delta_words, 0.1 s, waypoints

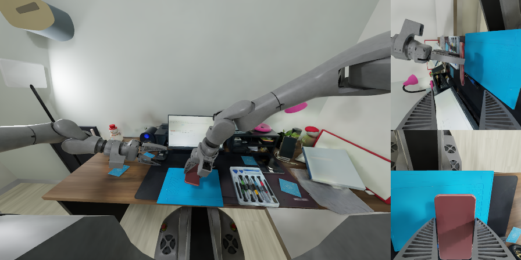R -12 463 413, -31 93 21, -94 -33 4, 74. L -175 385 455, 90 39 21, -40 92 0, 97. Base. Camera 573, 0 46 89, 100 0 0

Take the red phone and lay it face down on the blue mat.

R left 10 down 40 near 10 tipnear 1 tipright 16 close 41 L left 35 down 15 tipleft 8 open 1 B500500500
